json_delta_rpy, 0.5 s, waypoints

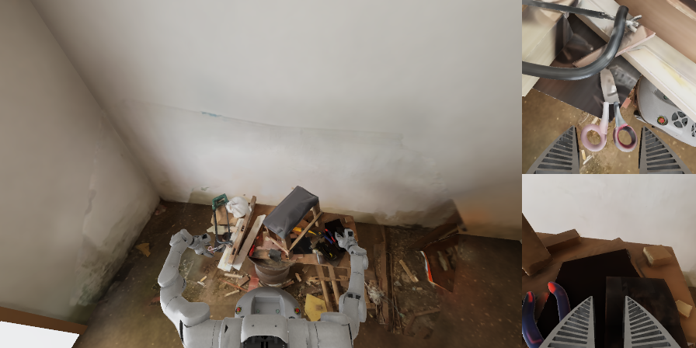R 647 -527 40, 74 0 -67, 0 -100 0, 38. L 537 403 10, 15 -30 -94, -90 -43 -1, 82. Camera -67 -17 1460, 68 4 -73, 1 -100 -4

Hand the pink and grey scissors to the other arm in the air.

{"right": {"grip": 0.00}, "left": {"position": {"x": 0.1, "y": 0.0, "z": 0.0}, "rotation": {"roll": 0.1, "pitch": 0.0, "yaw": -0.1}, "grip": 0.46}}
